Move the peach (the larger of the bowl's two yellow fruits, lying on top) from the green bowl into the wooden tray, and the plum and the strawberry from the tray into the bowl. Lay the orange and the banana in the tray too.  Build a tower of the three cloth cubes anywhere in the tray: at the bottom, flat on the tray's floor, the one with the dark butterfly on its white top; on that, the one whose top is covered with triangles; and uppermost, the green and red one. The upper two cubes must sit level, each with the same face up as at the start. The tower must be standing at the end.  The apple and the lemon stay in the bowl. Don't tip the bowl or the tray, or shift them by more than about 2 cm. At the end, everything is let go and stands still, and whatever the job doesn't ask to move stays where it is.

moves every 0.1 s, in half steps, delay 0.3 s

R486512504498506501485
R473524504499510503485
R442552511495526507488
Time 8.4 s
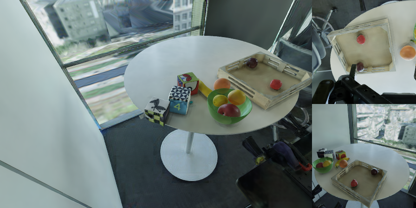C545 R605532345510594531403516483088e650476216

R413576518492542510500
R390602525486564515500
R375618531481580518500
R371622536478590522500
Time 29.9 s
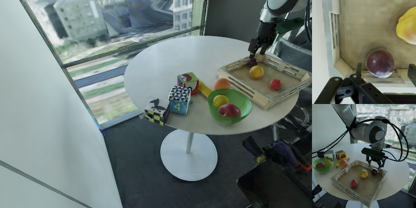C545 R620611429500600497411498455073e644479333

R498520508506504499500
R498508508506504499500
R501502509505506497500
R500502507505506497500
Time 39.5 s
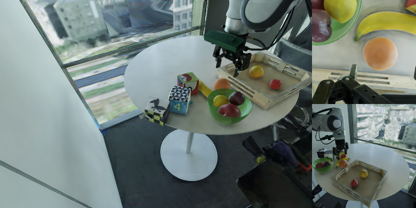C545 R566599385502600499449502586088e622462313

R487582505
R485566506
R484548509
R484538509
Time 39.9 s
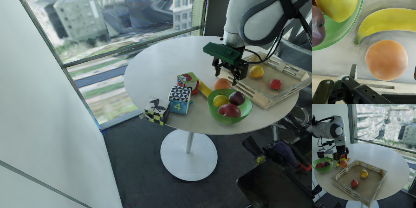C545 R567611384502600499448502586088e621466319

R485526511
R485520511
R486516513
R486514513
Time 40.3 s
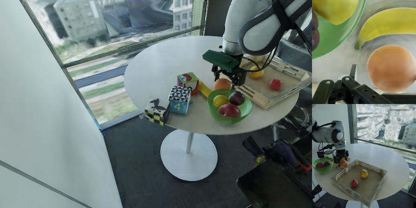C545 R567616383502600498448503586088e620469322

R486514513503500505460
R484514512503500505460
R487514510500502504460
R490510506499502503460
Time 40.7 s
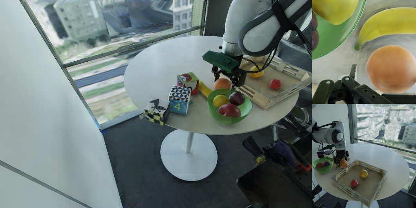C545 R567616383502600499448502586085e620469322

R493512504498500501460
R496512500498500501460
R496512500498500501460
R497512499
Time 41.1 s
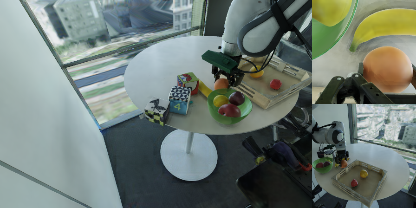C545 R566617385501600500449500586069e619469323

R497512499
R497512499
R497512499
R498512497
R498512497
R498512497
R498512497
R498494497
R498476497
R500436500498496501490
R504396502498490501490
R528356516497476499490
R556332528499462498490
R594356549499450498490
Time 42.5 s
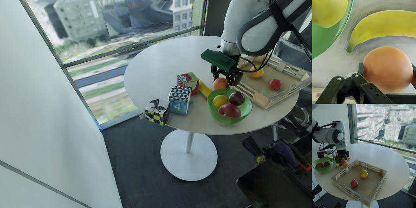C545 R564614386499600500448500586069e620468321

R619392565499444498490
R632454576497442499490
R629504582496442500490
R600556564496450500490
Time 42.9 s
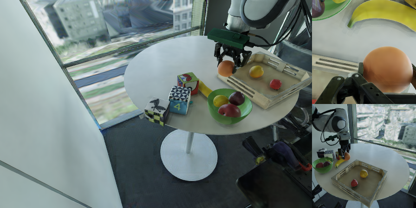C545 R573594395500600501432499574069e625463314

R570592549496458500490
R533600529496472500490
R509594516497482502490
R499568510499488503490
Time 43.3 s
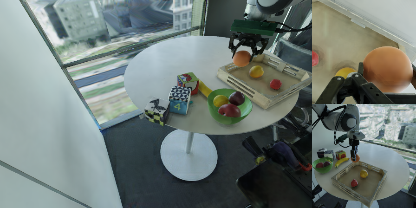C545 R591599406501600501417500556069e630465318

R496544509501490502490
R499522505502492499490
R500510504502494499490
R502498503
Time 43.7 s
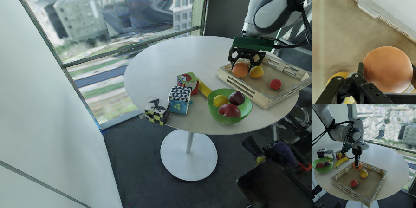C545 R592614407500600498414501551069e632471327

R502496503
R503496501
R503496501
R503496501
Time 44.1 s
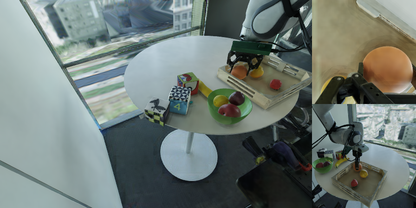C545 R592615407500600499413501550069e631473328

R503496501
R503496501502496499516
R503496501500496500516
R502496499500498500516
R502496499500498500510
R502496499
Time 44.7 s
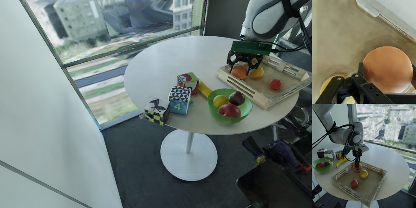C545 R592615407500600499413501549075e631473328

R501496497
R501496497
R501496497
R501496497
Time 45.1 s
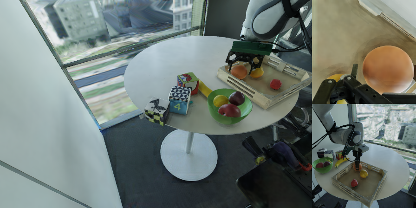C545 R592615407500600499413501548085e631473328

R501496497
R501496497
R501496497
R501496497
R501496497
R501496497
R501496497
R501498497
R500498496
R500500496
R500500496
hold
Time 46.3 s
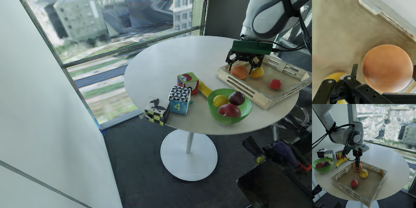C545 R593615408500600499413500549085e631473328

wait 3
R500480500
R500462500
R508422493500496500480
R516390488500490500480
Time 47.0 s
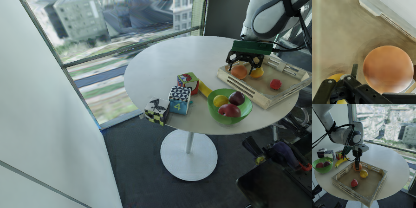C545 R592615407500600499413500549085e631472327

R550390466500478500483
R582402445501470497494
R618450417501458497500
R641492397501450497500
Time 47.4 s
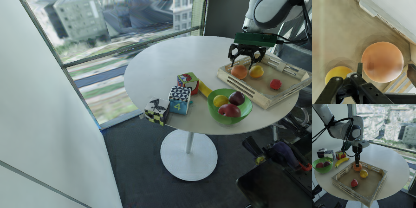C545 R593603407499600499410499545064e632467320

R642520394501450497500
R632534400502454499500
R599528424504466500500
R571520447505476501500
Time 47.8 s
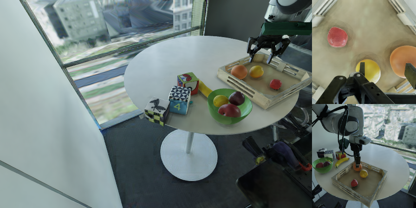C545 R611598395500600498403500523065e634459308

R539506475505486501500
R518498494504494500500
R505494509506496499500
R501494513506498499500
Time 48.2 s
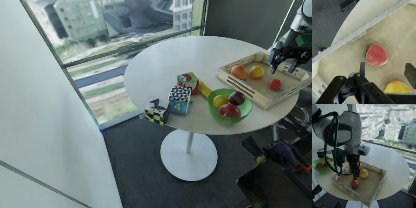C545 R625602383500600497400500509065e636456301

R499496514
R498498513
R499498510
R500500507
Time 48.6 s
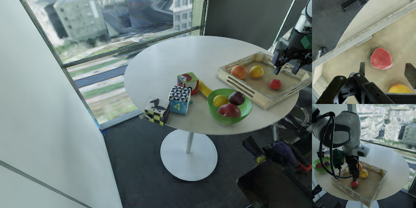C545 R625602383500600498400500508065e636456300

hold
hold
hold
hold
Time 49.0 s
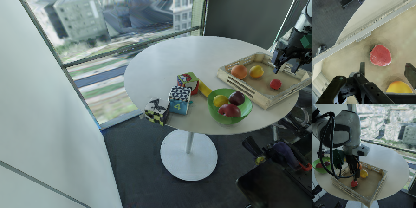C545 R625601384500600499400500507065e636456300

hold
R499522505
R497542511
R495570512
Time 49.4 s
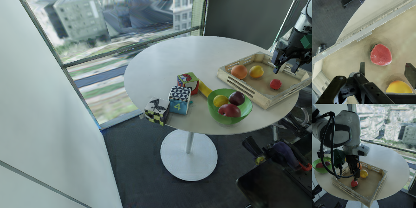C545 R625601384501600500400501507065e636456300

R493592508
R493592508498504504500
R493584508496504505500
R496564509498504504500
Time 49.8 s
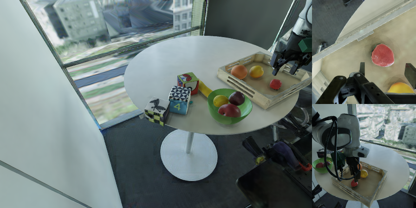C545 R626607385502600501400502505065e638458305

R497546511
R498528513
R498516513
R499510514
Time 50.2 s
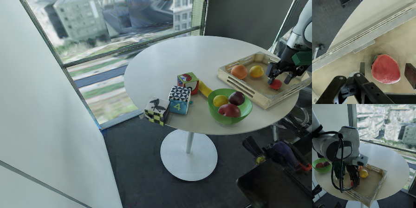C545 R625617383500600500400500505065e640462312

R500508516
R501508513
R500508507
R501506502497502499460
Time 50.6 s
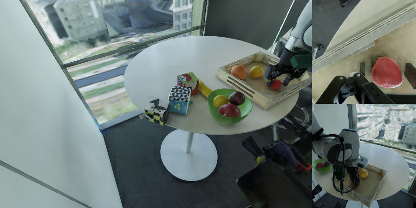C545 R625618384500600500400500506065e641463315

R502502499497502499460
R501498497497500499460
R502496496499500498460
R502496496499500498460
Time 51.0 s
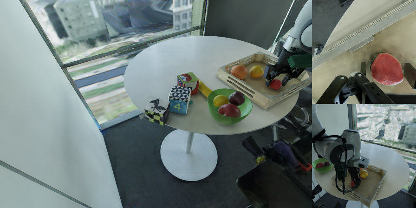C545 R625620385500600500400500507052e641464316

R501496495500500500460
R501496497500500500460
R501496497
R501496497
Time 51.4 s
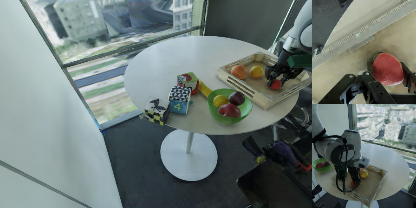C545 R625620385500600500400500507045e641464316

R501496497
R501496497
R501496497
R501496497
R501496497
R501496497
hold
R500498496
R500500496
R500500496
hold
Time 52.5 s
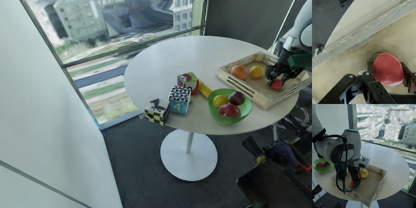C545 R625619385500600500400500507045e641464316

hold
hold
hold
hold
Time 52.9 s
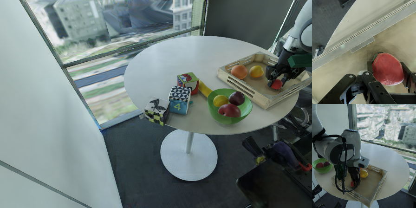C545 R625619385500600499400500508045e641464316

R501482502
R499462503
R484424493500490500490
R472392484499480498490
R431384461501456497490
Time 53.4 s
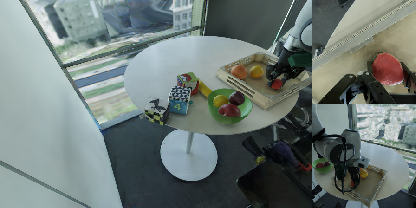C545 R625618385499600500400499508045e640462313

R398386441502438496490
R370408423502418496490
R358430416501406495490
R355446418502400496490
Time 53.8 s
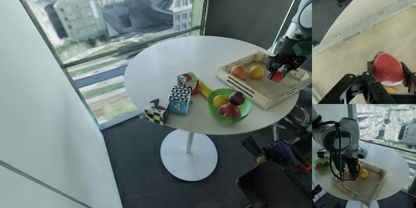C545 R615604383498600499400497492045e635457302

R355456423503396498490
R355460427502394499490
R353460431502394499490
R346462430503396501490
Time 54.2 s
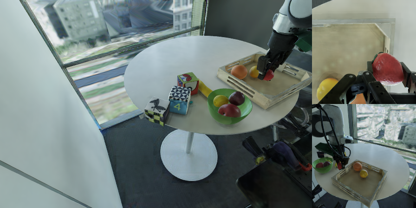C545 R592595370499600499416499445045e625453287

R337460431501398502490
R334472435499410503490
R334484442499422503490
R363514460498444504490
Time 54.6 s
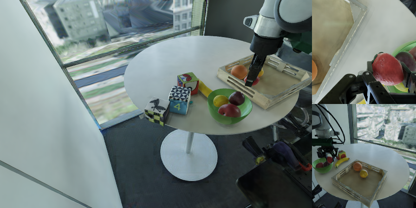C545 R571591357501600500456500410045e621452280

R388542475497462502490
R423562494493480504490
R441572507494492506490
R455566510493498508490
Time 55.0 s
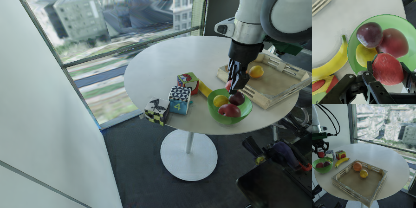C545 R553589347503600502489502401045e619453281

R461558513495502507490
R465544511498502508490
R467534510500502507490
R468522509501502506490
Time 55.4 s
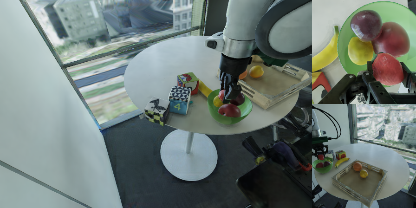C545 R550598346503600499494500400045e618455292

R469512511
R469506511
R470504513
R470504513
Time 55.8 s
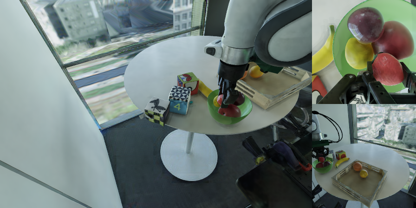C545 R550602346502600498494499400045e618456297

R471504514
R476504510500502504514
R483504507499502503511
R490504503498500501511
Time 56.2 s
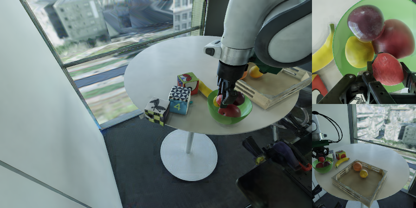C545 R548602347501600500493500400045e618456298

R497502502500500500505
hold
hold
hold
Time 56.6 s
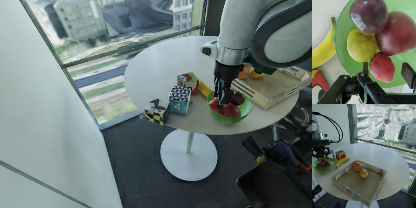C545 R546603348500600499493499400056e618457300

hold
R503498501
R503498501
R503498501
R503498501
R503498501
R503498501
R503498501
R503480501
R503464501
R504438511500508500506
R508418518500514500506
R514426547502538503505
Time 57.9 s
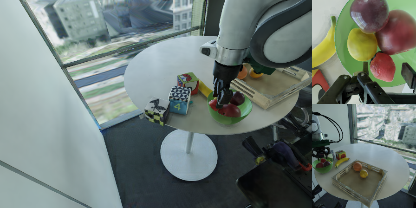C545 R545602348500600500492500400056e618457299

R518442571504560507500
R518468571502570508500
R516490563501570509500
R510504561500570512500
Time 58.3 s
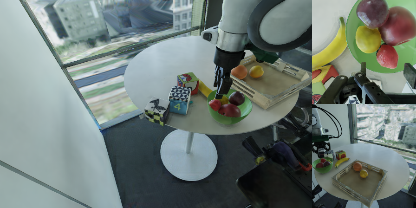C545 R545591354498600504476503403062e619455292

R505512564501574513500
R502526575504580514500
R500536583502584515500
R494548569501570513500
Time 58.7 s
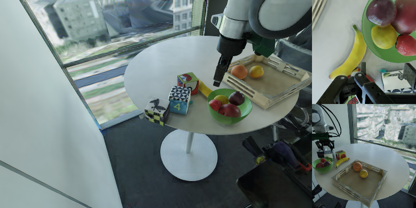C545 R549589364495600508442504419062e620455293

R488556551497554511500
R485548530495532507500
R483534515494516506500
R486520508495506503500
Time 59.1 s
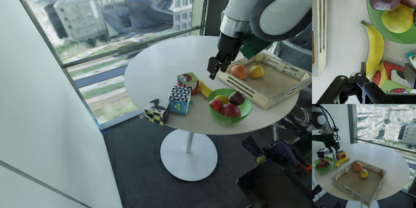C545 R551592375494599515416503446062e620456299

R489512504
R492510502
R494512501
R497512502
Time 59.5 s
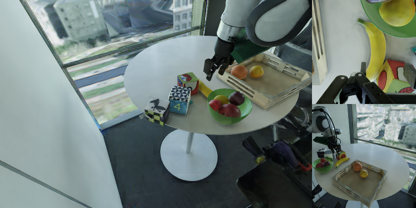C545 R549595377493599514412501452062e619458304

R498510501
R498506501
hold
hold
